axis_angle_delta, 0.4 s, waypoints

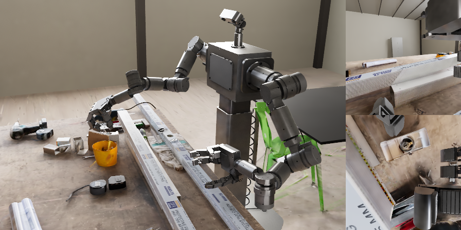R 613 -289 86, -25 10 -96, -39 90 20, 81, tips -60 -48 147, -83 -140 146, -60 -160 143, -6 -90 64. L 367 427 130, 93 1 -36, 13 -94 32, 129, tips -62 47 147, -95 192 126, -74 219 119, -11 105 32. Camera 943 1678 861, -32 -88 -34, -94 34 0

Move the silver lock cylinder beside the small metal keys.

right position: -0.5 0.9 0.2; rotation: 0.45 0.57 -0.69 1.1; gripper: 8.3; thumb: 0.0 0.0 0.0; index: 0.0 0.1 0.0; middle: 0.0 0.1 0.0; ring: 0.0 0.0 0.0
left rotation: -0.13 -0.23 -0.96 0.1; index: 0.0 0.0 0.0
